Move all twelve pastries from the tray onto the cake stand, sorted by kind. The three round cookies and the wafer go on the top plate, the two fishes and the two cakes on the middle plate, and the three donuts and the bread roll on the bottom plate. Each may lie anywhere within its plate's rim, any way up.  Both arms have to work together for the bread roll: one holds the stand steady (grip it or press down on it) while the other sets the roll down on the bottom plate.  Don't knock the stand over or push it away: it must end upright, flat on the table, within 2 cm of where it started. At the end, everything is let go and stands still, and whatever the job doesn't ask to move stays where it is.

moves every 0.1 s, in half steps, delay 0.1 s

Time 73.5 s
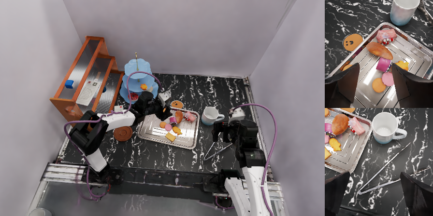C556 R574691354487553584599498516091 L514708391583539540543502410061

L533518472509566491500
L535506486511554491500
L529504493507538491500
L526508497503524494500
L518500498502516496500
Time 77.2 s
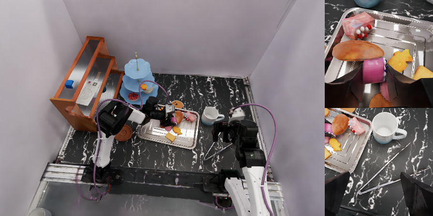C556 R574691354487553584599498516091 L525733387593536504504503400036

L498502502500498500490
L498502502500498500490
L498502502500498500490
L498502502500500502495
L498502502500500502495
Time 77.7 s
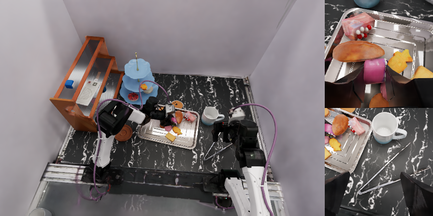C556 R574691354487553584599498516091 L525733387593536504503503400031

L494484499496500502495
L491466495494498505505
L491444493494500505500
L493422491494500505500
L498410502502500500500
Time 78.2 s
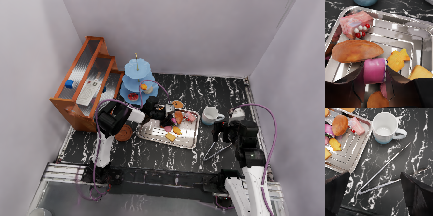C556 R574691354487553584599498516091 L524731386592539503503499400031

L505410512508498495500
L503436510506498495500
L501462506
L498472502
L498472504
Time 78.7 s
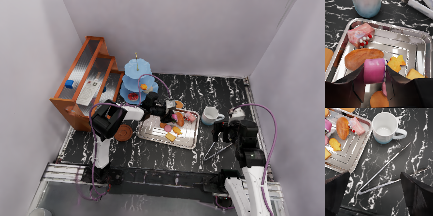C556 R574691354487553584599498516091 L525723387593537504503501400031

L498470504
L498470504
L500470504
L500474504
L500484504
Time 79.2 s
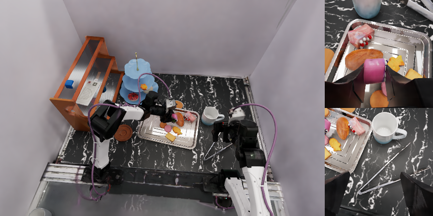C556 R574691354487553584599498516091 L525721387593537504504502400031

hold
L500506498
L500508498
L500506500
L500506500
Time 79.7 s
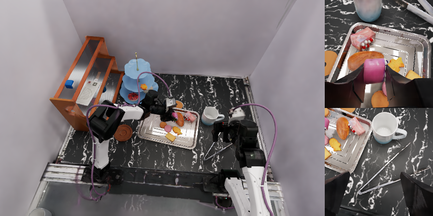C556 R574691354487553584599498516091 L525719388593536505504503400031

L500506500
L500506500
L500506500
L500504500
L500504500
L496464519504480498500
L492424539505460493500
L478390555509430487500
L466364562512408479500
L453378551512396477500
L445404548510388477500
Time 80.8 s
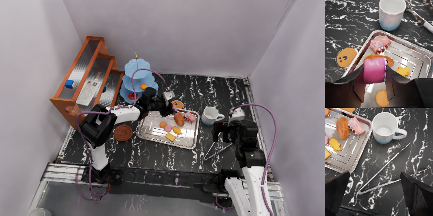C556 R574691354487553584599498516091 L521702395587531539539506408031

L436430543508386481500
L426442544508384483500
L424458544511386489500
L420472543513386491500
L422468541517388492500
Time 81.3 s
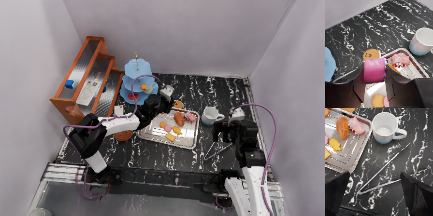C556 R574691354487553584599498516091 L515693398555524580581506442031

L426454542523390489500
L429452550527392489500
L427458550527394489500
L422484559523400491500
L420508563519406494500
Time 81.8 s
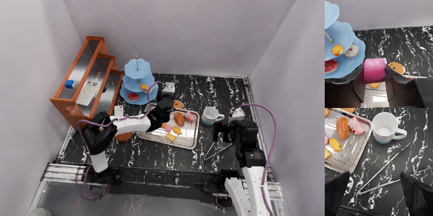C556 R574691354487553584599498516091 L506686405502511599600507497031

L421532569514418499500
L419544573508424503500
L421544571503436506500
L432538564501444506500
L453526547500460504500
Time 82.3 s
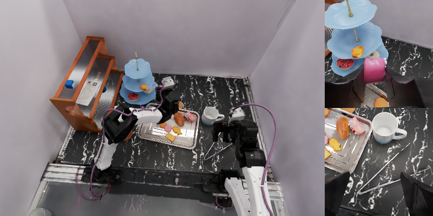C556 R574691354487553584599498516091 L496693419459504591591505541031

L470522539498472504500
L480520520496484504500
L485516508497490506500
L486518500495492507500
L490518499495494507500
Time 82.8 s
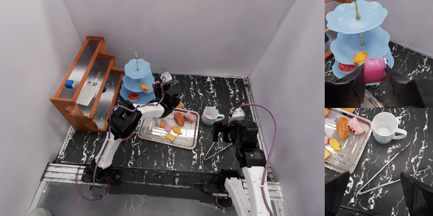C556 R574691354487553584599498516091 L493694425448503585585503552031

L490518499495494507500
L490518499495494507500
L492518499495496507500
L492514501495496507500
L494506501496498504500
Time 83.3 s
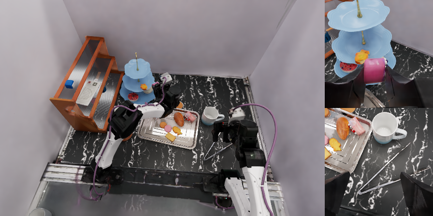C556 R574691354487553584599498516091 L492695425446503584584504554031

hold
hold
hold
hold
hold
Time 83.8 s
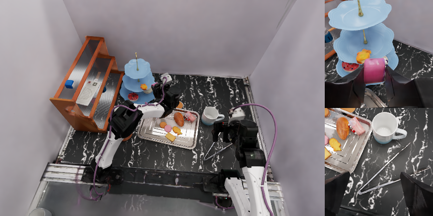C556 R574691354487553584599498516091 L491696425446504584584507554031

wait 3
L494500521500504500500
L486504542502506500500
L474510561502506500500
L466518574500506500500
L471520565500506498500
L480514554502508498500
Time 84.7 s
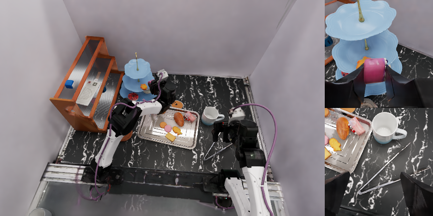C556 R574691354487553584599498516091 L484698434443504582582508557031

L490512539502508498500
L497514530502508498500
L503516524502506498500
L502516518502506498500
L505510513502506498514
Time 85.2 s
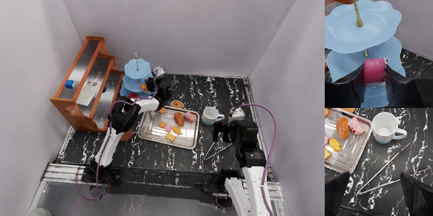C556 R574691354487553584599498516091 L481700439443504582582508557031

L507506509504506498514
L507504509504506498512
L507504509504506498500
L507506507504506498500
L507506507504506498500
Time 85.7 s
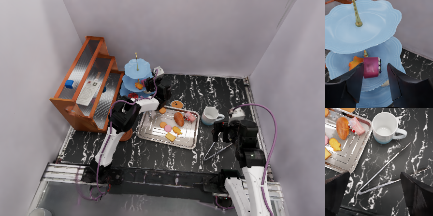C556 R574691354487553584599498516091 L481700439443504582582508556045

L507506507
L504506504
L502504502
hold
hold
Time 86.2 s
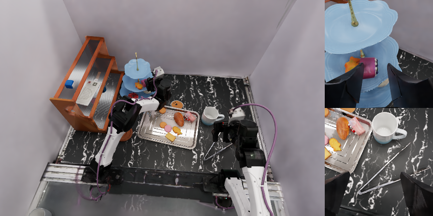C556 R574691354487553584599498516091 L482700441446503584584506554045

L498504498
L498504498
L498504498
L498504498
L498504498
L498504498
L498504498
L498504498
L503476492500502498500
L508448483504504496500
L533436466505520493500
L555424450507534491500
L589422412501562490521
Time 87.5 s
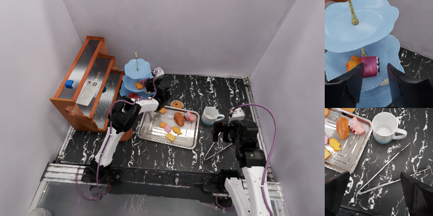C556 R574691354487553584599498516091 L482700438449504586586509550045

L622428380495586488521
L629450353479602490515
L628464343469610489500
L613474349463610492500
L601488352459612494500
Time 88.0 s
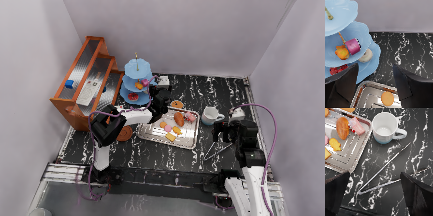C556 R574691354487553584599498516091 L500692414503517599599510495065

L588500362460612500500
L578510365462614506500
L561518375465614512500
L546520384469614515500
L528540400472612519500
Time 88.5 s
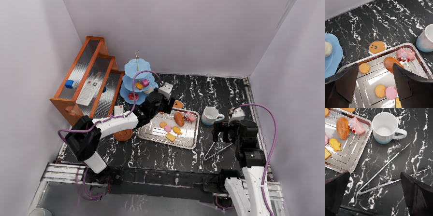C556 R574691354487553584599498516091 L511693396554536576580505440065

L518556406472614523500
L511552412476614523500
L505544419480614522500
L500534426486612520500
L492528428488610517500
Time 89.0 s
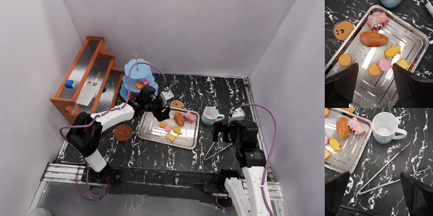C556 R574691354487553584599498516091 L511707385578559520525499403065

L489526437492606517500
L486528443494602517500
L487528455500592514500
L488526461501584510500
L495522472505570506500
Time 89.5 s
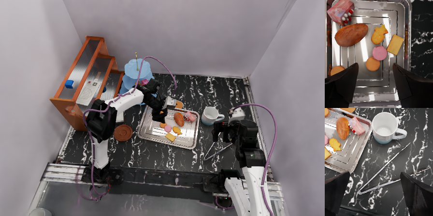C556 R574691354487553584599498516091 L512715382570569481475499403065

L502520482506558501500
L506516485504540498500
L509514487502526496500
L509502487498514496500
L509492489498508496500
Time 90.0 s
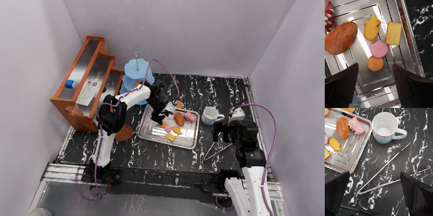C556 R574691354487553584599498516091 L511722382560572466450501413065

L509484489496504496500
L509482489496504496500
L509482489496504496500
L509482489496502496500
L509484489496502496500
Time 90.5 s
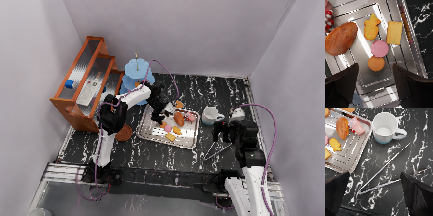C556 R574691354487553584599498516091 L512722382560572466448503414065

L507490487494502497500
L507492489
L505494493
L504498496
hold
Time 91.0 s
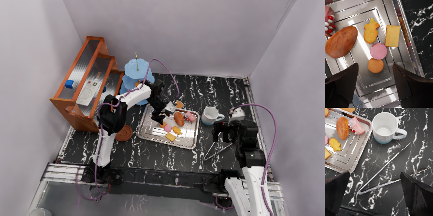C556 R574691354487553584599498516091 L512720381561571464448502415065

hold
hold
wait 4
L504518496504512500500
L507534489508526497500
L517558488508524497500
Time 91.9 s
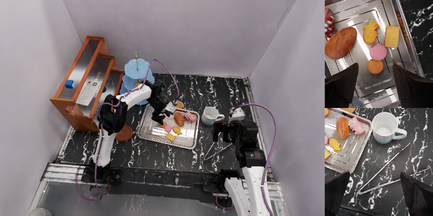C556 R574691354487553584599498516091 L513722380560570462444503417065

L523572489508518497500
L519568488504510500500
L511564487
L503554488500502502500
L499544490
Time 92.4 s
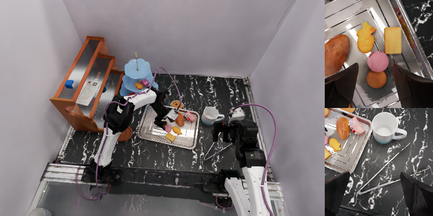C556 R574691354487553584599498516091 L516733377557571457437503422065

L497534492498500502500
L495530488496498504500
L493526489496498504500
L493520489
L493516491496498504495
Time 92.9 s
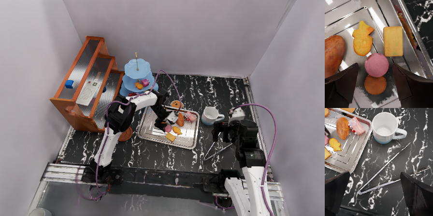C556 R574691354487553584599498516091 L517736376556571457437503423065

L493514493498498504495
L493514493498498504490
L493514493498498504490
L493512495498498504490
L496506498498498502490
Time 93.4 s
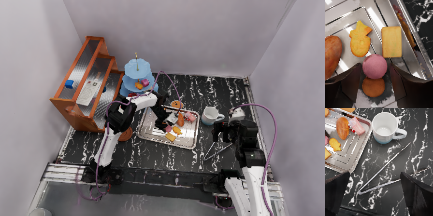C556 R574691354487553584599498516091 L516737375556571456437502423052

L496504500500498502490
L496502500500500502490
L496502500500500502490
L496502500500500502495
L496502500500500502495
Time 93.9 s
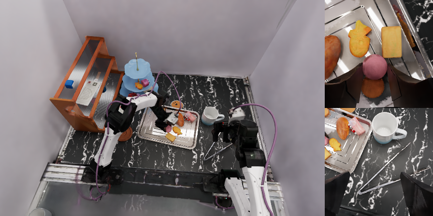C556 R574691354487553584599498516091 L516737375556570457437502422044

L491478495498500502495
L487454487496500504505
L487430487496500504500
L489408489
L503402508
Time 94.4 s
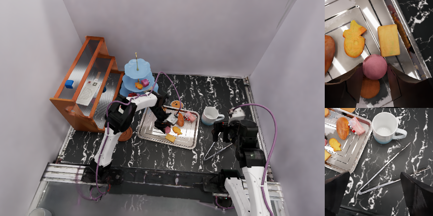C556 R574691354487553584599498516091 L515737373554570454437497422044

L514404523511500493500
L512426521511500493500
L505446512510500495500
L503454508508500495500
L503454510508500495500
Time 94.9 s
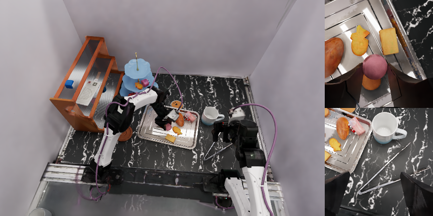C556 R574691354487553584599498516091 L516730374554570454437498422044

L505456510508500495500
L505454510510500495500
L505458510510500495500
L505468508508500495500
L503484506
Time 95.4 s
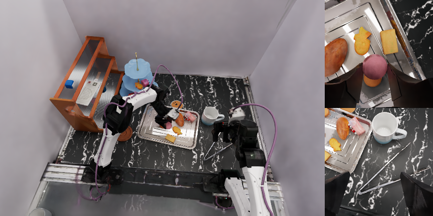C556 R574691354487553584599498516091 L516725375556571456437501422044

hold
L498512498
L498512498
L498512500
L498512500
L498512498
L498512498
L498512498
L498510498
L498510498
L503470514498482498500
L509430529499466494500
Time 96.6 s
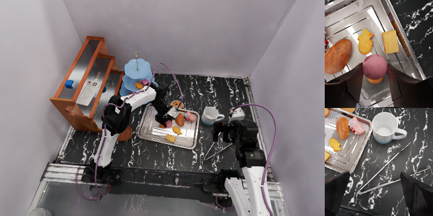C556 R574691354487553584599498516091 L517723375556571457438502422044

L508390553500436486500
L505354580504414477500
L490336594509398471500
L485338602509392469500
L476362595507390471500
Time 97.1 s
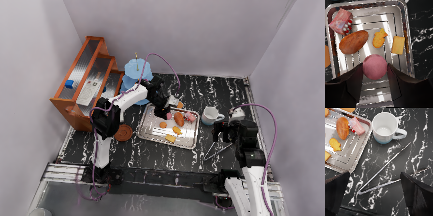C556 R574691354487553584599498516091 L514708384572568482473503404044

L472380594505388473500
L466390592505386475500
L458390593509384475500
L450388596515384474500
L444390593519382474500
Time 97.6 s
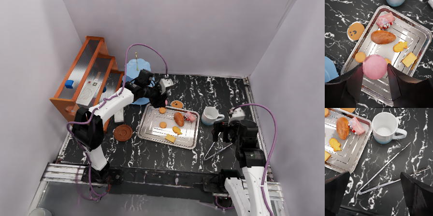C556 R574691354487553584599498516091 L506692396572562530536503407044

L441392589523384475500
L439396587526384477500
L443414585528386483500
L443424589529386487500
L444412593535386490500
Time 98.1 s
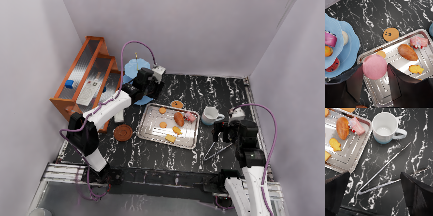C556 R574691354487553584599498516091 L496684408541558571584506447044

L442412593539386492500
L435424585538388496500
L428432578538390500500
L433440590536398500500
L440450597536406502500
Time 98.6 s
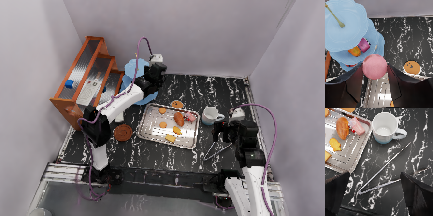C556 R574691354487553584599498516091 L488675425486543589599511510044

L449468608532430497500
L454486614528452495500
L448496598521470494500
L451490586519482492500
L464484560519488492500
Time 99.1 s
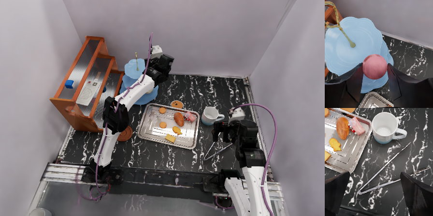C556 R574691354487553584599498516091 L484680443463536585593511536044

L479476547519494492500
L491478533519496494500
L495484527515498494500
L494494519512496497500
L490502515506496499500
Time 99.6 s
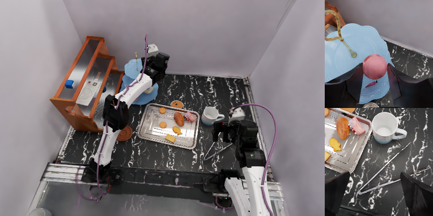C556 R574691354487553584599498516091 L480681448461534586592507539044

L491500513506496499514
L491498511506496499510
L493494511508498499508
L493492511508498499500
L493490511508498499500
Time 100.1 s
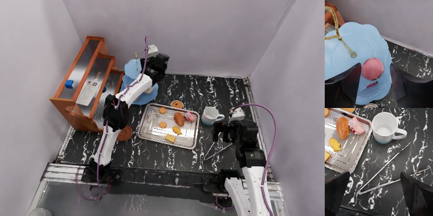C556 R574691354487553584599498516091 L480684448460535585592508539055

L493482511510496497500
L493482509508496497500
L494486505506498499500
L496488502
L498490500
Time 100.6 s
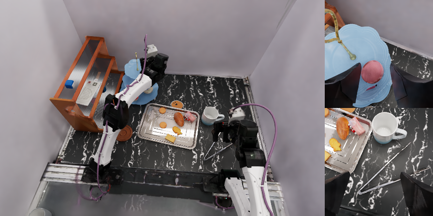C556 R574691354487553584599498516091 L479683450460532586591506540055

L498494498
L496496496
L496496496
L496496496
L498496496
L498496496
L498496498
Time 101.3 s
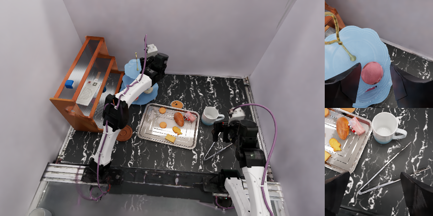C556 R574691354487553584599498516091 L479682450460532586591506540055

L500498498
L500496498
L500496498
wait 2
L500496498
L499478490
L500460484
L513432468508506495500
L526402457515512490500
L551392428521526486500
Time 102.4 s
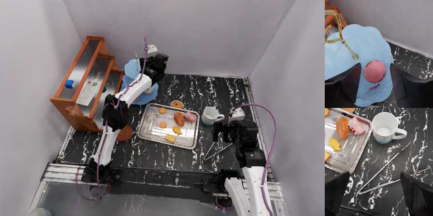C556 R574691354487553584599498516091 L478680448460532586591508540055

L576402405522540484500
L600454387518552484532
L616498383514560484532
L623542386509566489522
L625566390507568491500
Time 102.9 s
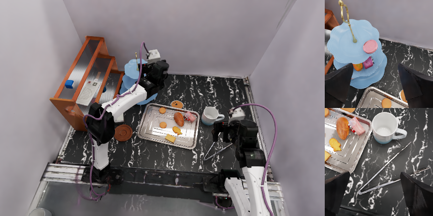C556 R574691354487553584599498516091 L490673424484528595599501516086

L627572390507574491500
L629568388507580491500
L626560384509586489500
L626556380509588489500
L616562383507584489500
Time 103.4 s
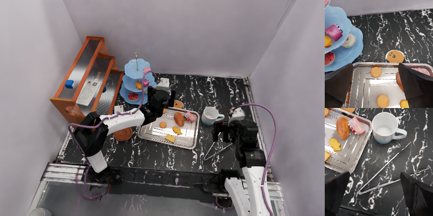C556 R574691354487553584599498516091 L505693403520531593597504478086

L610568384505578493500
L596574397502564496500
L582578407500554498500
L570570424500538498500
L559572433498528500500
